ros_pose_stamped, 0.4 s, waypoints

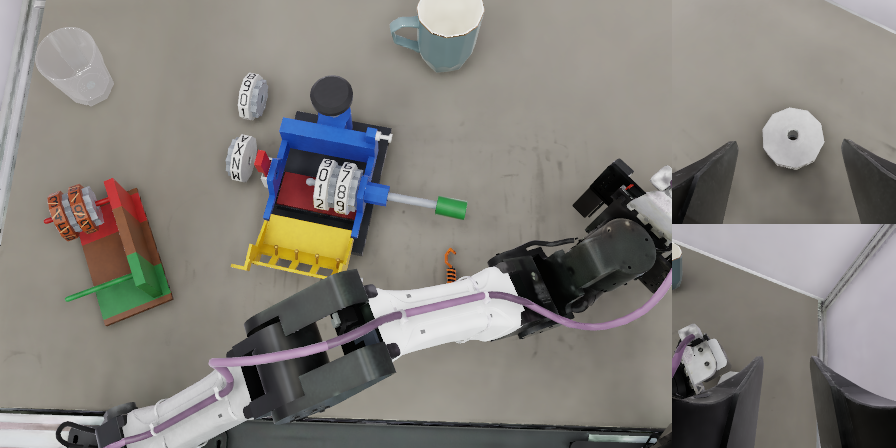R 216 -353 328, 99 9 -6, 11 -93 36, 39. L 295 -306 73, 63 -72 -28, -76 -65 -1, 86. Camera 14 6 891, 31 8 -95, 3 -100 -7
right_pose: {position: {x: 0.2156, y: -0.3531, z: 0.3282}, orientation: {x: 0.711, y: 0.166, z: 0.677, w: 0.094}}
right_gripper: {position: 0.0394}
left_pose: {position: {x: 0.2953, y: -0.3060, z: 0.0731}, orientation: {x: 0.726, y: -0.337, z: 0.547, w: 0.244}}
left_gripper: {position: 0.0858}

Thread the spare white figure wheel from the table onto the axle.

right_pose: {position: {x: 0.2155, y: -0.3531, z: 0.3279}, orientation: {x: 0.711, y: 0.165, z: 0.677, w: 0.094}}
right_gripper: {position: 0.0400}
left_pose: {position: {x: 0.3099, y: -0.3275, z: 0.0475}, orientation: {x: 0.737, y: -0.315, z: 0.553, w: 0.227}}
left_gripper: {position: 0.0856}
